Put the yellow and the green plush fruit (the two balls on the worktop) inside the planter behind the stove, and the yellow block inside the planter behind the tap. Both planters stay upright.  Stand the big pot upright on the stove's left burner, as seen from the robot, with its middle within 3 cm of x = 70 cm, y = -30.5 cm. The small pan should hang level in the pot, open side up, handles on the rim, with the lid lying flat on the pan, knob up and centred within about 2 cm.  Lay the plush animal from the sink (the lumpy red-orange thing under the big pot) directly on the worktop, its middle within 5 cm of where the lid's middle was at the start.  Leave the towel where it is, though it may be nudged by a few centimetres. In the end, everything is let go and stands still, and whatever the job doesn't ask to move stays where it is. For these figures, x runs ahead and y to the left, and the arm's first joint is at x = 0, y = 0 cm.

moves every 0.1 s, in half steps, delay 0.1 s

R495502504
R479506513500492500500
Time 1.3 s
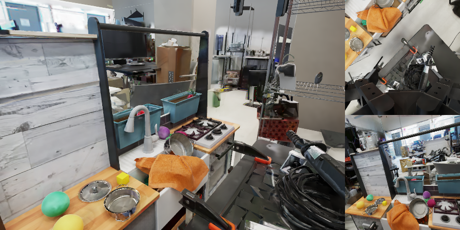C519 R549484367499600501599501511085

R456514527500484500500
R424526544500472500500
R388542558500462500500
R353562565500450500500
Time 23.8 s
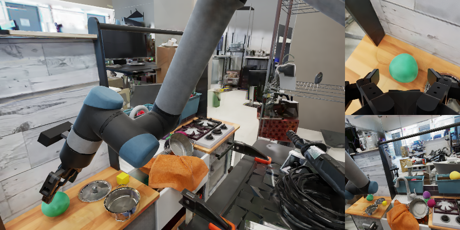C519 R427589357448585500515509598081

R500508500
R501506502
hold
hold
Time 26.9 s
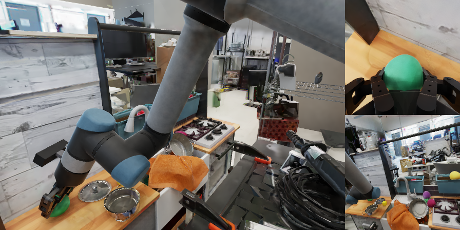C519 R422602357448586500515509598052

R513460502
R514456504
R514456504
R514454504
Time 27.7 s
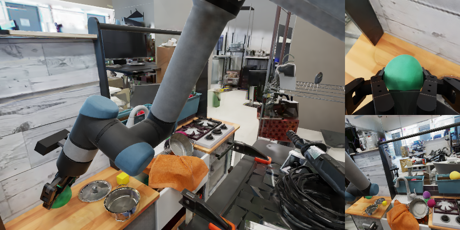C519 R425594357449586500515509598052

R503480503
R501486504
R501490504
R501490504
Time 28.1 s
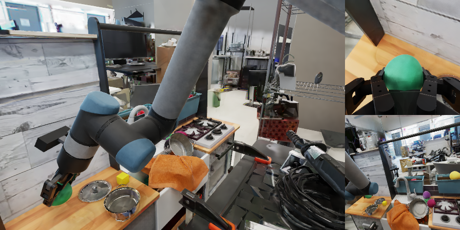C519 R425592357449586500515509598052

R501492504
R501494504
R501496502
hold
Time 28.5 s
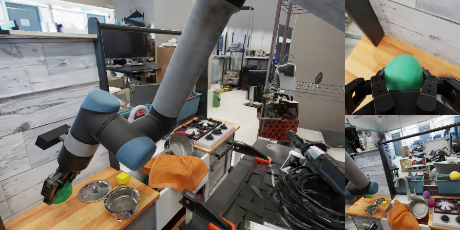C519 R425591357448586500515509598052

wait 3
R513488521500504500490
R550452574498514501490
R609402645496528501490
R680352708495542504490
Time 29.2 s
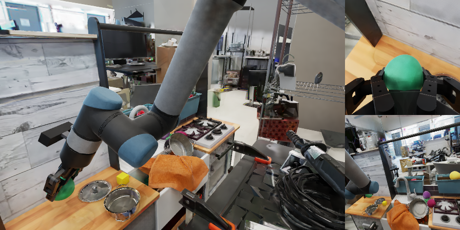C519 R427589361448586501517509598052

R660370679495538504490
R625402631497528503490
R664388640497534503490
R714370651495542504490
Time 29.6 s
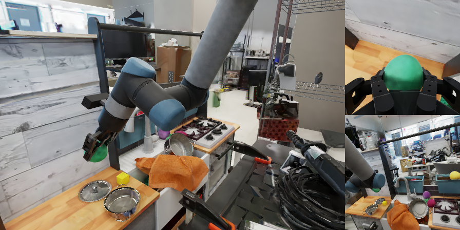C519 R445574382448585507531512594052

R689390625495538504490
R719382622496542506490
R715394596496542506490
R686412574497536505490
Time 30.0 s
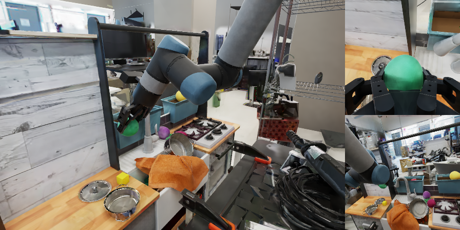C519 R469560399448584514546514588052

R635438546497526503490
R582464526499516503490
R544482513498508501490
R521492506
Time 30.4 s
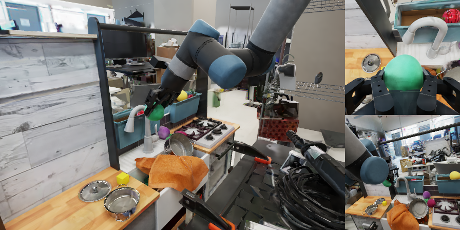C519 R487551406449584519556516581052

R509498503
R504500501
hold
hold
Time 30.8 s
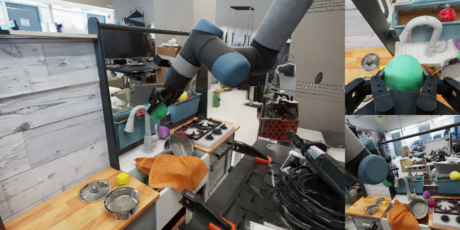C519 R489550406449584519557516581052

hold
R496500514500502500490
R492502553500506500490
R488504611498514501490
R487508679496522501490
R494514744494532502490
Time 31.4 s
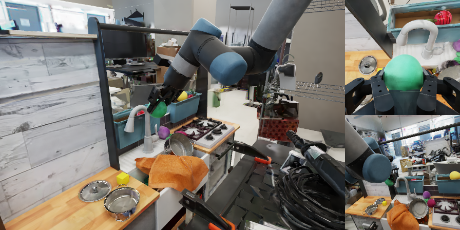C519 R488550412449584521559516579052

R497512707496526499490
R508516744494532500490
R526518771494536500490
R524516721494530500490
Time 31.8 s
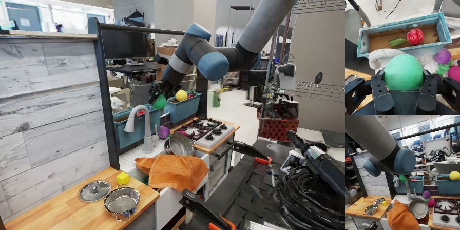C519 R487551439451584525568518571052

R541520747494534502490
R558522759494536502490
R550520705494528502490
R564522713494530502490
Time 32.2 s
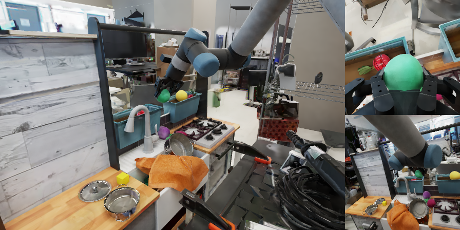C519 R492553469455584529577520561052

R570522700494528502490
R571522685494528502490
R561518648496522501490
R544516601498516501490
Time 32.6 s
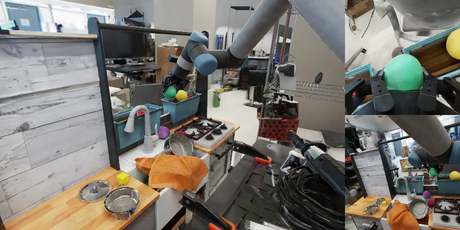C519 R499554493457584533583522551052

R528512560497510499490
R514510531
R507510515
R502508508
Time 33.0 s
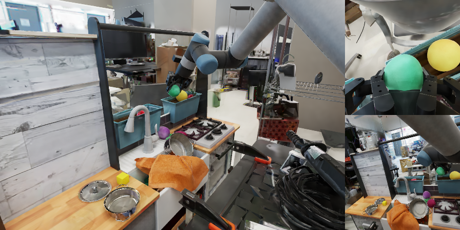C519 R504555502459585534586523547052

R501508504
R501508502
R500506500
hold
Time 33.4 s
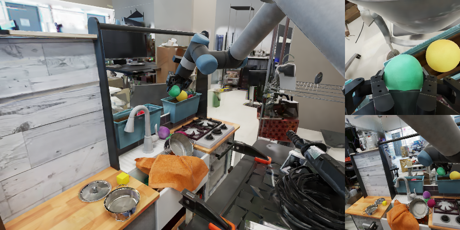C519 R504556503460585534586522546052

hold
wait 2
R495508504
R492518507
R490528508
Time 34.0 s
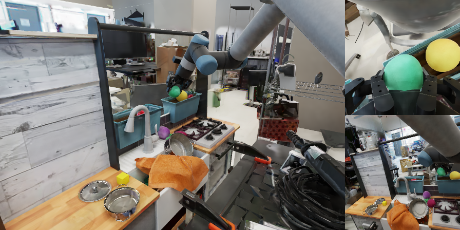C519 R504556503460585534586522546052

R490534508
R491540505
R492542502
R494534502
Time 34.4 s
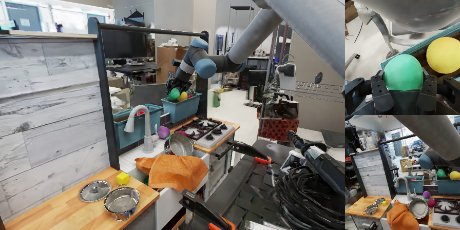C519 R503560504460585534586522546052

R494524502
R496516499501500502520
R496510499501500502520
R496506499501500502520
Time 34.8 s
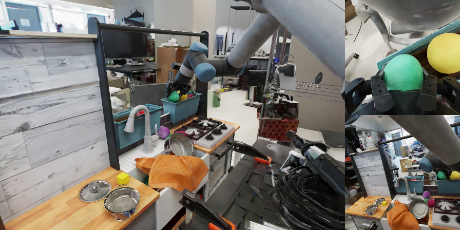C519 R503564504460585534586523546052

R496504499500498500520
R501492496500498500519
R506482492
R509472489
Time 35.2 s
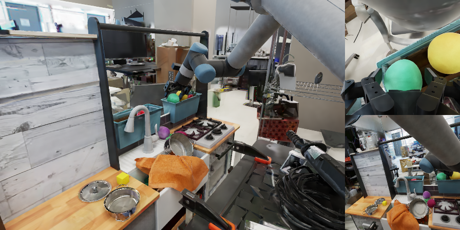C519 R503564504459585534586523546072

R513464487
R515458487
R517454486
R518454486502500499495
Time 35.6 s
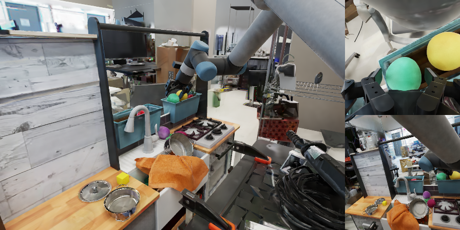C519 R504562503459585534586523546072

R518452486502500499495
R518452486502500499486
R519452487500500500486
R517456488500500500481
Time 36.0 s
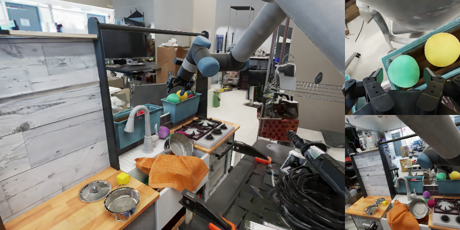C519 R506557501459585534586522546068

R516458491500500500483
R512466492500500500489
R509474495500500500492
R505482496
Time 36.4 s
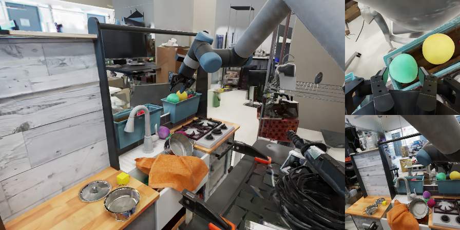C519 R507553500460585534586523546051

R504486499
R502488499
R502490499
R502490499
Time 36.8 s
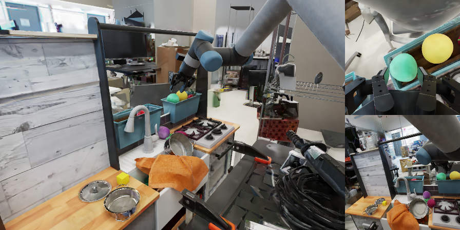C519 R508552499460585533586523546050

R500494500
R500496500
hold
hold
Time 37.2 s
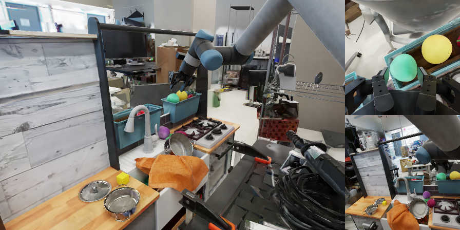C519 R508551499460585534586523546050

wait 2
R487506475499498498500
R455520407498488492500
R417534312493478485500
R392548217491466478500
R410540252492470482500
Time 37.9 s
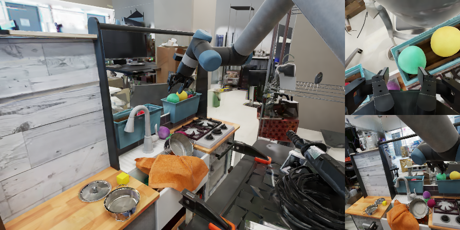C519 R504553489461587531584521549050

R418544211493466477500
R447532288494474483500
R457532274494472483500
R470526308495476485500
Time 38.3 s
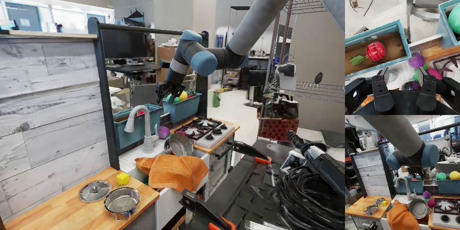C519 R493559458465591523579516559050

R480520357496482489500
R488512405498488492500
R493506447501494496500
R496502474
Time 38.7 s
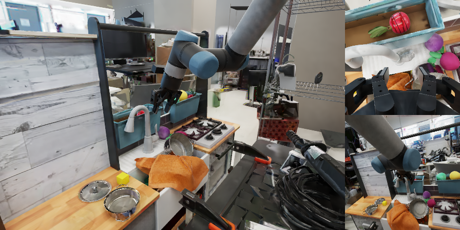C519 R491561439468593518575513565050

R496500489
R498500494
hold
hold
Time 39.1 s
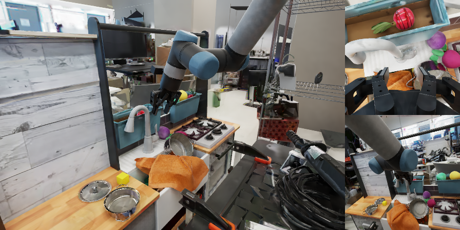C519 R491561437468593518574512566050

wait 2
R478520478499494498500
R424568411504480494500
R367628320509462489500
R377622332508466491500
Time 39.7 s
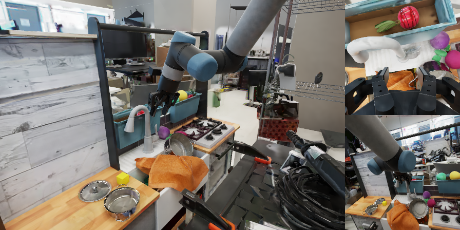C519 R487564433468593518572511568050

R358658267511454488500
R400624316508464491500
R402636286510460491500
R434602338508470493500
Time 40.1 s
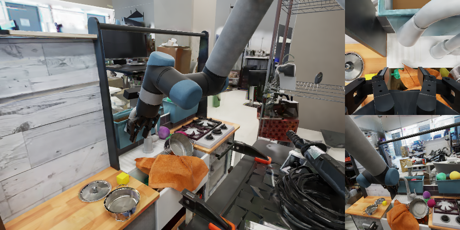C519 R471579409469594517560505580050

R447592351508474493500
R466566397504482494500
R482544432503488495500
R492528463501494497500
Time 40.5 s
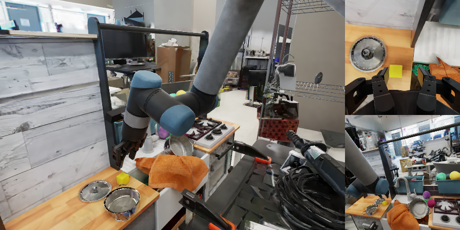C519 R463590391469594517551501586050

R498518480
R501514491
R503512495
R503510497
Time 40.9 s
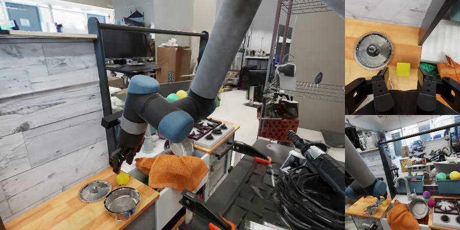C519 R462592388470594517549500587050

R504506499
R502504499
hold
hold
